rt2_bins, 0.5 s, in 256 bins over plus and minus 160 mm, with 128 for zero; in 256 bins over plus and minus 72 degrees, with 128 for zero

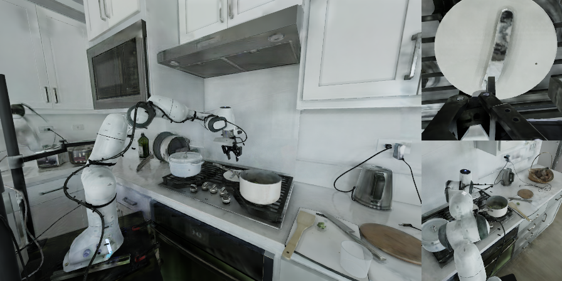R 728 -64 168, 25 6 -97, -28 96 -1, 57. Camera 61 -819 459, 54 83 -16, 84 -55 -1

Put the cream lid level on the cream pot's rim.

0 129 129 126 128 128 126 87
